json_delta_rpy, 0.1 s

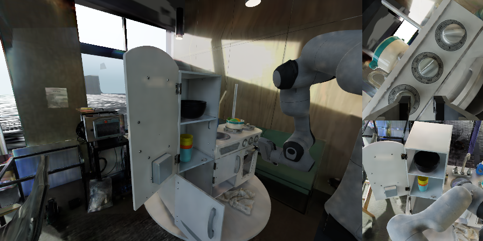R 436 -434 388, 100 -5 1, -2 -58 -82, 26. Camera 63 485 755, 77 -59 -23, -60 -80 2

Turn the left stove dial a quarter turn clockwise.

{"arm": {"position": {"x": 1.2, "y": 7.2, "z": 0.1}, "rotation": {"roll": -9.8, "pitch": 0.5, "yaw": -0.2}, "grip": 0.36}}
